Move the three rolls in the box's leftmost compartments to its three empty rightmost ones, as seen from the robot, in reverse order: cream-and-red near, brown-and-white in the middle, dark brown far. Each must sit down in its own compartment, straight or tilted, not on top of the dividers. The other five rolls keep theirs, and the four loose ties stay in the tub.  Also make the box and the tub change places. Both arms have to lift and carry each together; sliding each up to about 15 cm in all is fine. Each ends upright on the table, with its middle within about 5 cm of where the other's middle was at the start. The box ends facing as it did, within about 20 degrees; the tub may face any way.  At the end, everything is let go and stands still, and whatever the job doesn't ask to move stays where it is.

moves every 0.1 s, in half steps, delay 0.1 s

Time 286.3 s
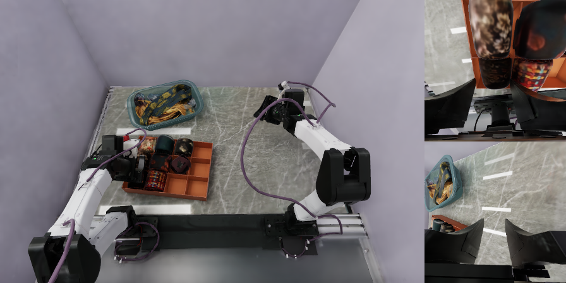C560 R552679394466557574590543508046 L423699327503593536600500491073

L501512498
L501506503
hold
hold
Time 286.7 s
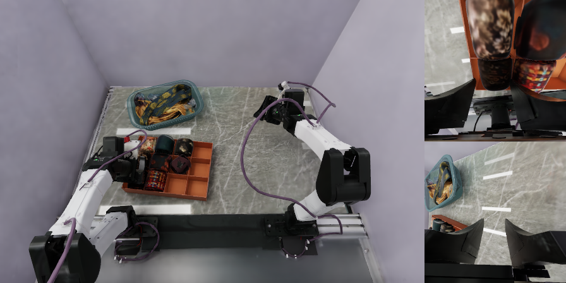C560 R552679394466558574590543508046 L423701327503593536600500491073

hold
hold
hold
L499500497498498499481
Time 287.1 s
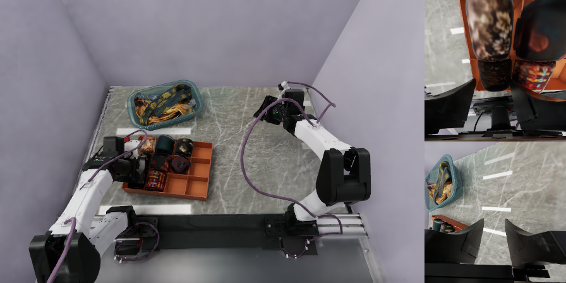C560 R552679394466558574590543508046 L423701327504593536600500491073

L499500497498500499481
L499500497500500500487
hold
hold
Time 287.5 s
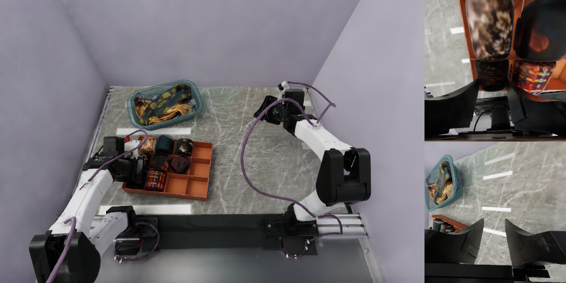C560 R552679394466557574590543508046 L423701327504593536600500491056

hold
L501506498500500500509
L501514496500500500509
L501520496500500500507
L501522498
